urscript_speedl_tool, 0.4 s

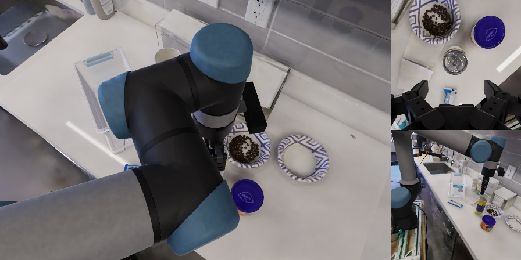R 34 512 221, 0 100 0, 16 0 -99, 85. Camera 725, 0 89 45, 100 0 0

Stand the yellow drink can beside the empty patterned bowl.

speedl(in_tool([0.002, -0.001, 0.002, 0.00, 0.00, 0.00]), a=5)
rq_move(0)
